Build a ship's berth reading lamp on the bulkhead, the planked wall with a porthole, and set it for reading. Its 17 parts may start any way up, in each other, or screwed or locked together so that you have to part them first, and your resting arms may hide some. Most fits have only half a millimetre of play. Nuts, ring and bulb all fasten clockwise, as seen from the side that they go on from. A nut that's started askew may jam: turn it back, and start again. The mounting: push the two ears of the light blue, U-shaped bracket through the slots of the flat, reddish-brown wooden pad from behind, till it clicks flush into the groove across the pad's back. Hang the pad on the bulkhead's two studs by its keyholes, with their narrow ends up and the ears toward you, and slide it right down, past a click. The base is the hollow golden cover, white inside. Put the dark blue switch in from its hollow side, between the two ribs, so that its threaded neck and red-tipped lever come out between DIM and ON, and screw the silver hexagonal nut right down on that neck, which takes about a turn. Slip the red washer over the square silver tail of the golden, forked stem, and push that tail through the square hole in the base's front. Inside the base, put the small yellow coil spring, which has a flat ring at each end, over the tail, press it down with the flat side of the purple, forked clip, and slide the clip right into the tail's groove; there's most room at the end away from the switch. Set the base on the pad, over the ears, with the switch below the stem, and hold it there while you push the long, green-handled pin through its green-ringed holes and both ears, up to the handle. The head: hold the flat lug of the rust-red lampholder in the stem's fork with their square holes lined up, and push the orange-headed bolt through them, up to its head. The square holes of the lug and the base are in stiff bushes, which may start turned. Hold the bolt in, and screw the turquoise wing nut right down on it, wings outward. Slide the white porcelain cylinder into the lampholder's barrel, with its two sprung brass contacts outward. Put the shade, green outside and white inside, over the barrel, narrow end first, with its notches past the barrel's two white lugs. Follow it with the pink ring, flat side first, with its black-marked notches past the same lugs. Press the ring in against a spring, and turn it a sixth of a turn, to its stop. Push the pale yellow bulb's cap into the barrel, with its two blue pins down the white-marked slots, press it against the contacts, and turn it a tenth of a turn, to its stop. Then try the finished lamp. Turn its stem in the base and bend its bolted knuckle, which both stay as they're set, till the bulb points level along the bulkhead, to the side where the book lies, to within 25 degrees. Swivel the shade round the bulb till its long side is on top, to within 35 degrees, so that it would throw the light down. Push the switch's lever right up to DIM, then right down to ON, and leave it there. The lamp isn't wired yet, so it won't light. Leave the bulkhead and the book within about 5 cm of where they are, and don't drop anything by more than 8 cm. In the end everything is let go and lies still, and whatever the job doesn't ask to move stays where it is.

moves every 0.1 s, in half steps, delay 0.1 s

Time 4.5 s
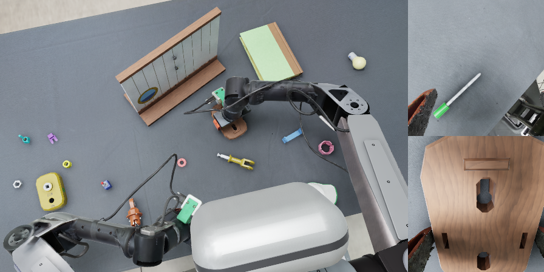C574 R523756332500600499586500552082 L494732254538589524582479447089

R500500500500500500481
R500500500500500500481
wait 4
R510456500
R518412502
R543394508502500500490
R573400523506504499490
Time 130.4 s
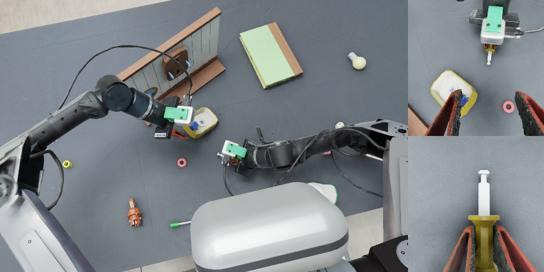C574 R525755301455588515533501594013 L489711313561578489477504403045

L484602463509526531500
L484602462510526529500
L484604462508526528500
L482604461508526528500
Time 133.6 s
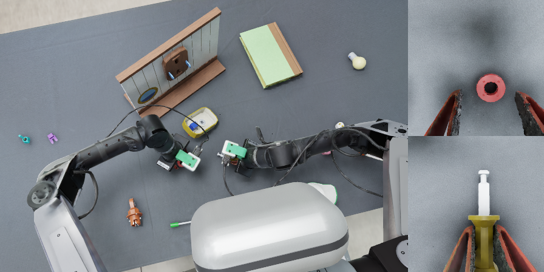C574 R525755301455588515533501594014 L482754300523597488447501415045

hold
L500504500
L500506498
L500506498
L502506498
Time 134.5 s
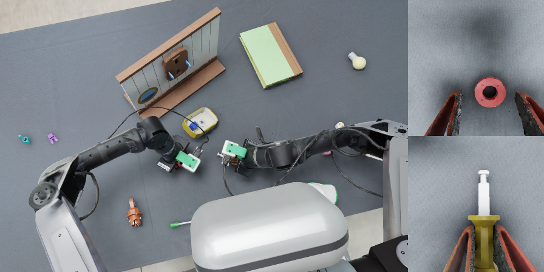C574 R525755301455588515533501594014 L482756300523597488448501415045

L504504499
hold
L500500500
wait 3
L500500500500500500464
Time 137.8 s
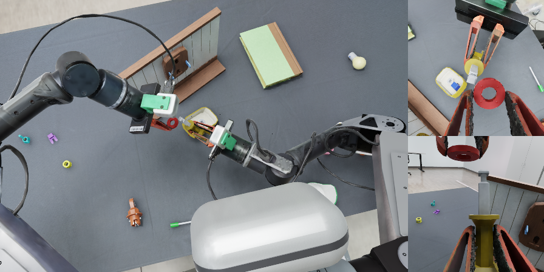C574 R491686310413493548549485586014 L481672308563577490483500401027

R479482493505498507490 L492470506
R493496494 L496492499
L496498499
L498498498
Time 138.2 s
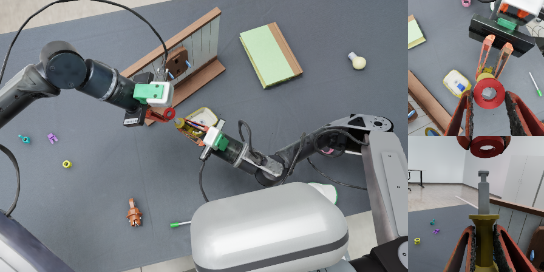C574 R487684309412489547548485586014 L481667309563577492485502401027

L498498498
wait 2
L496504499496498501490
L492510500494498501490
L493508503
L502510502
L506510501
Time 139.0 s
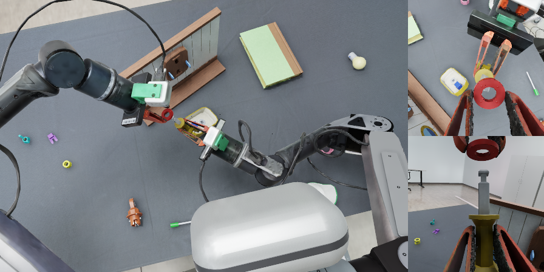C574 R487684309412489547548485586014 L480668309563577490486499401027

L506510501
L506510499
L504506499
L504504501
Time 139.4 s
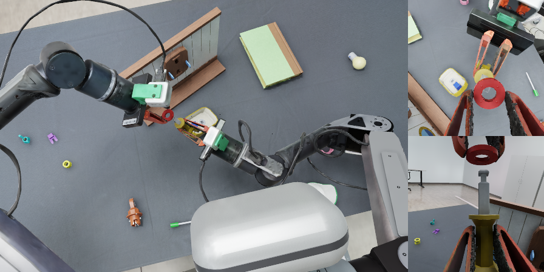C574 R487684309412489547548485586014 L480669309563577490486498401027

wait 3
L502502500502500502490
L502500502
L504502501
L506506499
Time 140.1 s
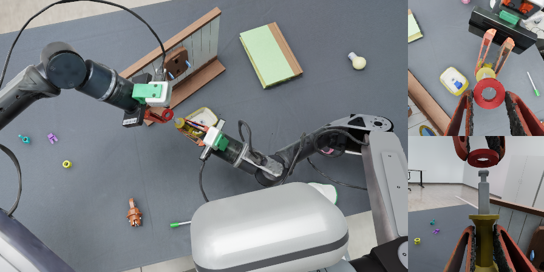C574 R487684309412489547548485586014 L480670310563577491487499401027

L506508499
L507510497
L505508497
L503504497
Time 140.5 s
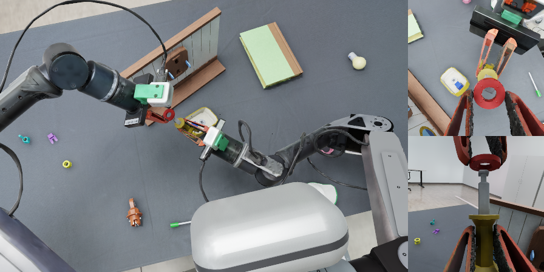C574 R487684309412489547548485586014 L480671310563577491487499401027

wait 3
L497492497
L492482498502502500490
L496490499
L502502500
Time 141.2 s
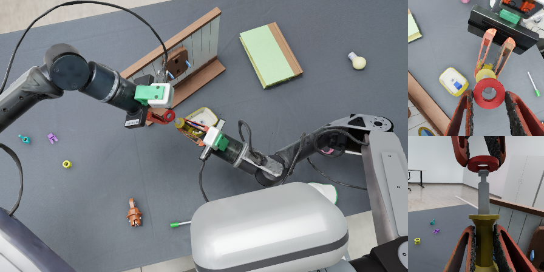C574 R487684309412489547548485586014 L480671310562578490486499401027

L502504500
L502504498
L502506498
L502504498
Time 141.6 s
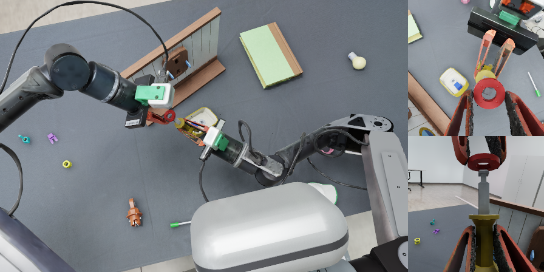C574 R487684309412489547548485586014 L481671309562578491486499401027

hold
hold
hold
L500506500
L502512500500498500490
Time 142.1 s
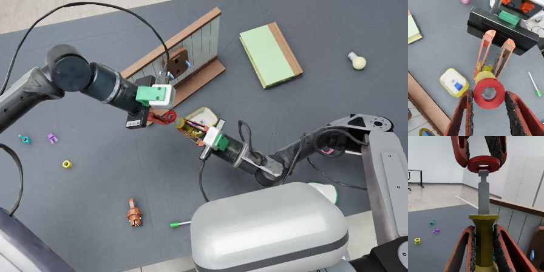C574 R487684309412489547548485586014 L481671309562578491486500401027

L504516499
L507514497
L507510495
L505510497
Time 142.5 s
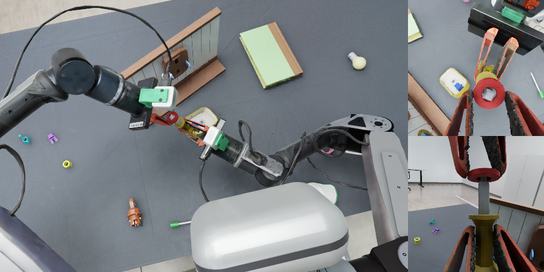C574 R488684309412490547548485586014 L482674309562578491487500401027

L504514499
L502510498
L505510497
L505512497
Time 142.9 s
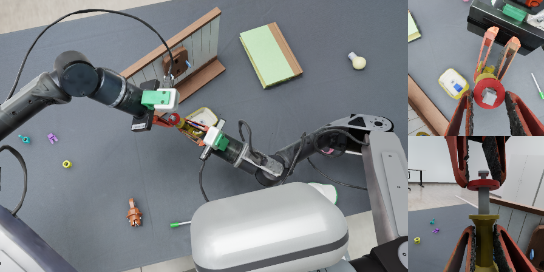C574 R488684309412490547548485586014 L483676309562578492487500401027

L505510497
L505510497
L505512497
L505510497
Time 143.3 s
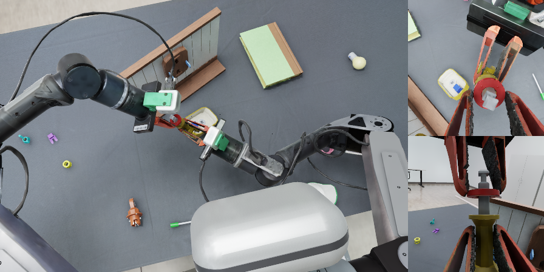C574 R488684309412490547548485586014 L484678309563578492487500401027

L505510497
L507512497
L505512497
L505512497
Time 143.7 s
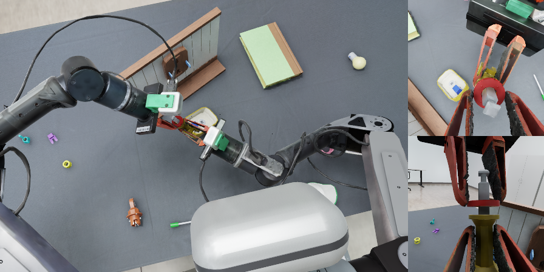C574 R488684309412490547548485586014 L484679309563578492487500401027

L507514497
L504510499
L502506498
L502504498
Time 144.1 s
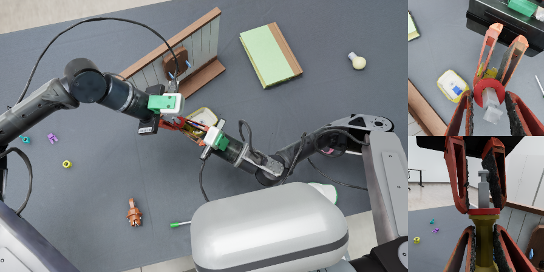C574 R488685309412490547548485586014 L485681309563577492488500401027

L502504498
L503504497
L502504498
L500502498
L500500500
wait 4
L500500500500500500514
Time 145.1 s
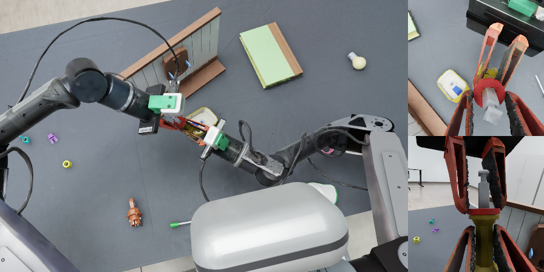C574 R488685309413490547548485586014 L485681309563578492487500401027

L500500500500500500511
L500500500500500500507
L498496502
L497496503
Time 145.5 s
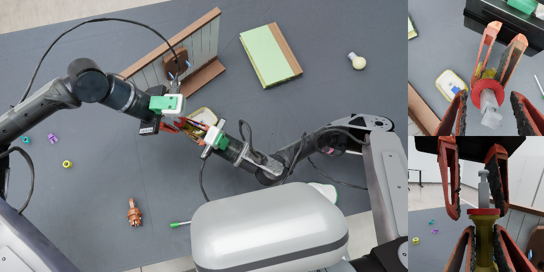C574 R488684309413489547549485586014 L485682309562578491487499401037

L497496503
L498496502
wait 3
L480476506502498498500
L459450509
L446434512
L445432516
L467460511
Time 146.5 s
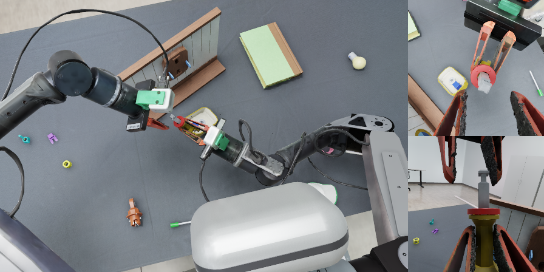C574 R488684309412489547548485586014 L478672309562578491486500401037

L487484505
L498496500
hold
R523470491 L514540511497486505540
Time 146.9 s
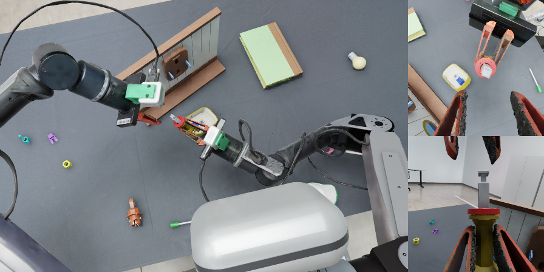C574 R488684309412489547548485586014 L476670310562578492487501401037

R548440480502502498490 L530580521495472511540
R558418470 L538602521495470511538
R559416474 L541604518495472511519
R556416472 L539600517495472511508
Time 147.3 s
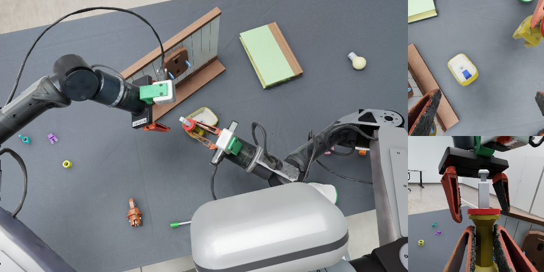C574 R495674304413490548549486586014 L480683316557582504509499400085

R556414470 L539598517493472511500
R557414468 L541598518493472511500
R556414470503500503490 L543600518495472511500
R535442483 L543600518495472513500
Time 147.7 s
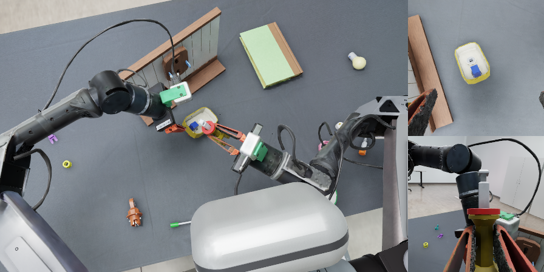C574 R507657297413490548549486586014 L485704323546587516536498407089

R513472495 L541600518493472513500
R504496501 L543600518493472513500
R502500502 L541600520493470511500
L543600518493470511500
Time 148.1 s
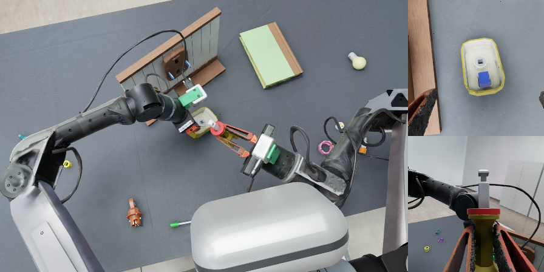C574 R509654296413488547548484586014 L492723328534591522557499418089

L543600518493470513500
L533562508496486507500
L526524496
L507504497
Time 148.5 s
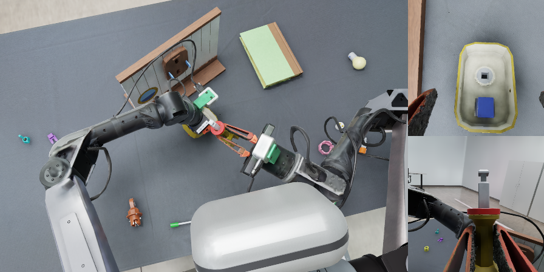C574 R509654296413489547549484586014 L498736330526594523566500425089

hold
hold
L499516504
L500534508501502496500
L502544511
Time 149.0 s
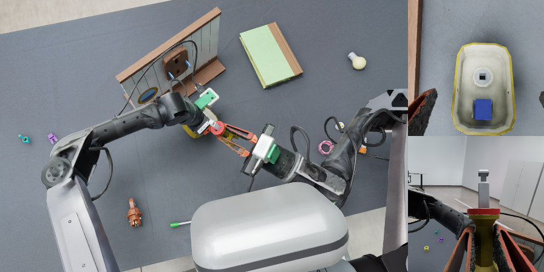C574 R509654296413489547549484586014 L497737331526594524566500425089

L503552503
L509546504
L516536504
L516528504
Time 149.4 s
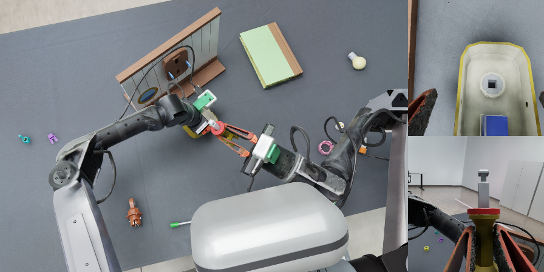C574 R509654296413489547549484586014 L497745332527593524567500426089

L512518501
L508516500
L508516502
L510518502
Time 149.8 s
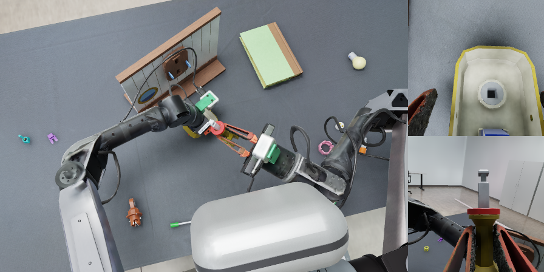C574 R509654296413489547549484586014 L498749333527593524567500425089

L510518500
L510518500
L510516502
L508510500
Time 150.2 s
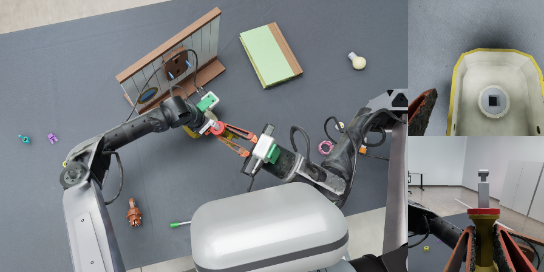C574 R509654296413489547549484586014 L499751334527593524567500425089

L506506499
L504504499
L504504499
L504502499
L504502499
L504502499
hold
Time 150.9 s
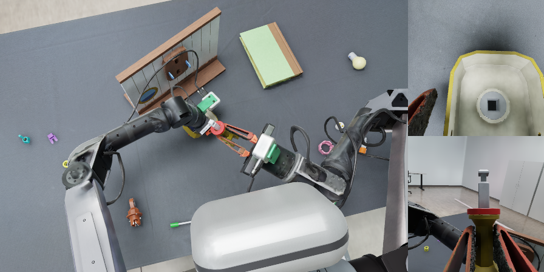C574 R509654296413489547549484586014 L499752334527593523566499425089

hold
hold
hold
L500500500500500500463
L500500500500500500463
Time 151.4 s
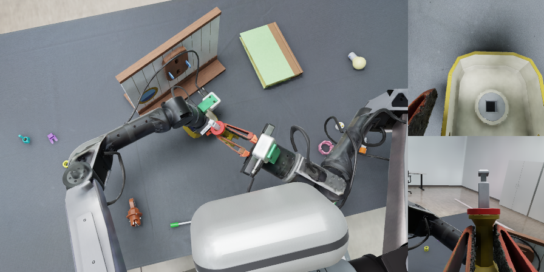C574 R509654296413489547549484586014 L500752334527593523566499425075

L498500500500500500477
L498500500500500500481
L498500500500500500481
L498500500500500500481
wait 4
R493540486490492510490 L500458498
R486580472479484520490 L499416496
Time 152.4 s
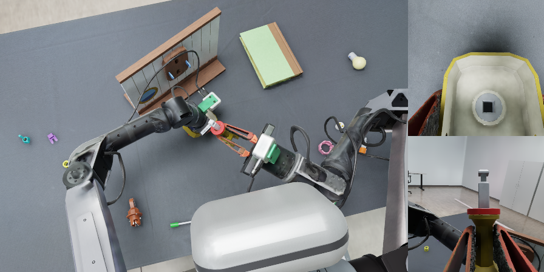C574 R508654294412485544546486587014 L500752333527594523566499425072

R483622474467484519490 L497386495501506494490
R485630476465486519490 L493376503506510491490
R484626472467484519490 L489380495504512491490
R482624469469484520490 L491384488503514488490
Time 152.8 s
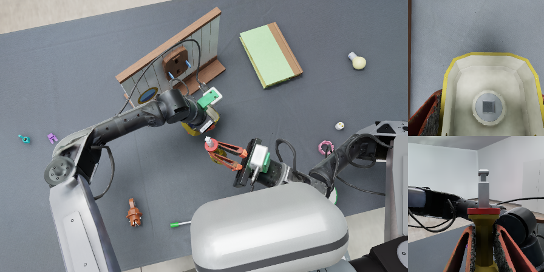C574 R505670289410478537536508593014 L501734330532592520562495422072

R490582481480492508490 L495384487505514487490
R496542491492500498490 L493384486505514487490
R499504496 L492384482503516486490
L492384482503516486490
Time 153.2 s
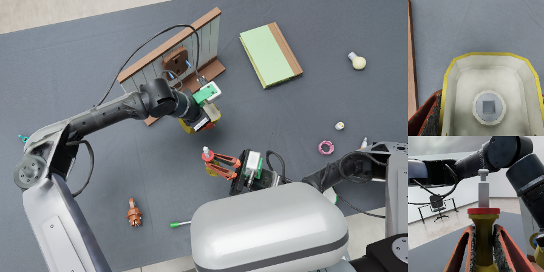C574 R503684287409477535531521593014 L501711324545588514550488414072

L492386480504518484490
R499500496 L495386476504518482490
L494388474502518482490
L494388472502520482490
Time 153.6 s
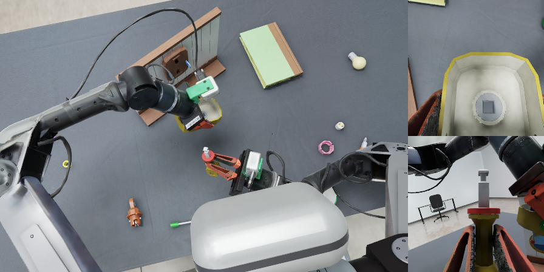C574 R503684287409477535531521593014 L501694319555583507536484408072

L495390470502520480490
L493392468503522478490
L493398459501524476490
L494402454500526473490
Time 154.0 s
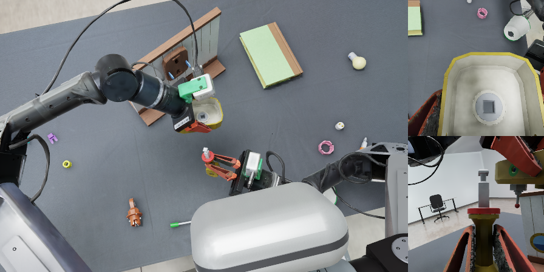C574 R503684287409477535530521593014 L502672309569572493512480403072

L494418445499534469490
L495434441500540465490
L496480444497534469490
L498518444496528474490
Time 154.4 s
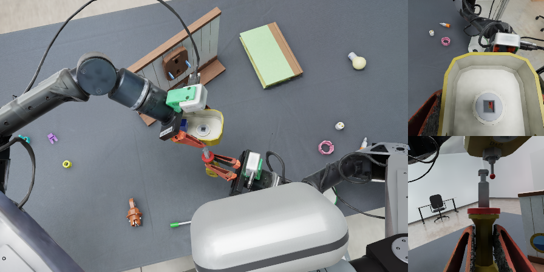C574 R503684287409477535530521593014 L502660298578557475483481403072

L496524464495516487490
L498508483495504495490
L500494498
L500492498
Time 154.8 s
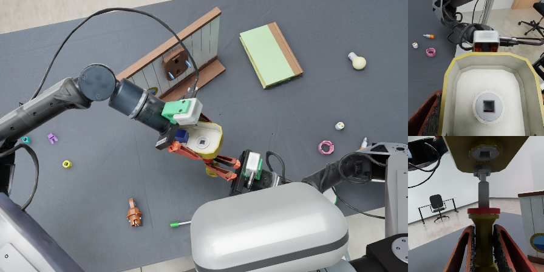C574 R503684287409477535530521593014 L501664293580550467472481406072

L500492500
L498492500
L498494500
L500496500
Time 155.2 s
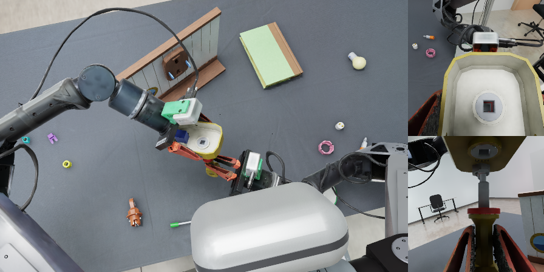C574 R503684287409477535530521593014 L501663292580549467473481406072

hold
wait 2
L502500500498504500490
L504500501495508497490
L502506498497506497490
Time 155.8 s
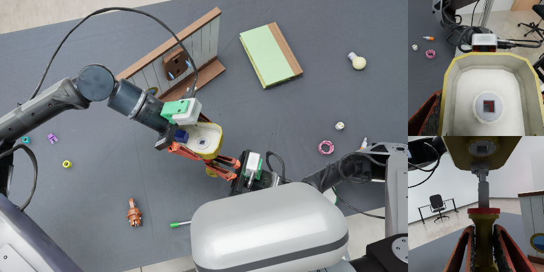C574 R503684287409477535530521593014 L501662292580549465471481406072

L504510499
L501512496
L500512498
L500510500
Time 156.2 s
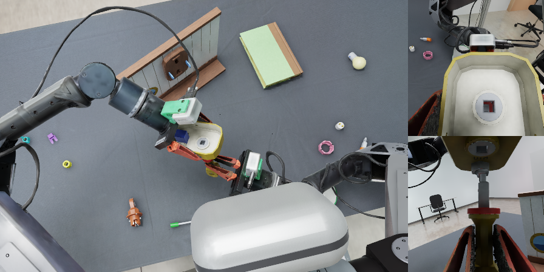C574 R503684287409477535530521593014 L501663292580548464470481407072

L500508500
L502506500
L500506500
L500506500
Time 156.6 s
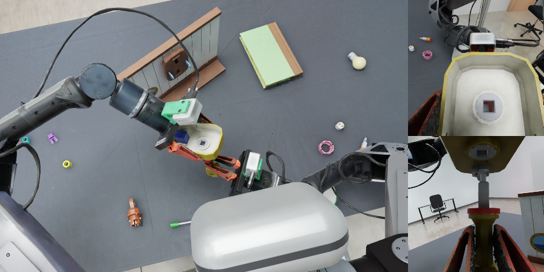C574 R503684287409477535530521593014 L501664292580548464469481407072

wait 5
L500500502498498500490
L499500504
L500504500
L503508497
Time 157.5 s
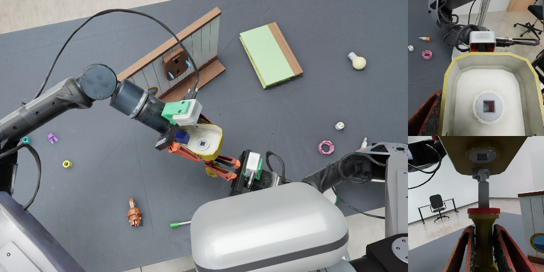C574 R503684287409477535530521593014 L501664292580548463469480407072

L503512497
L503512497
L500506498
hold
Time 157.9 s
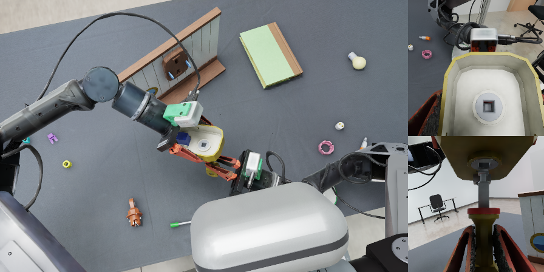C574 R503684287409477535530521593014 L502666292580547463469480407072

hold
hold
hold
L500506498
L503512497
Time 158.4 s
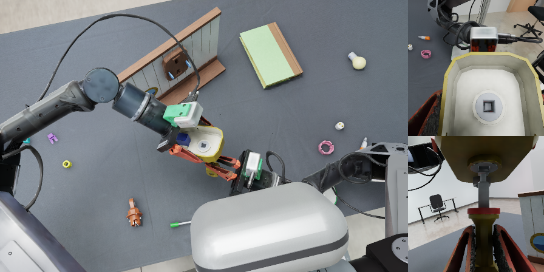C574 R503684287409477535530521593014 L502667291580547464470480407072

L501510496
L501510496
L503512497
L503510497
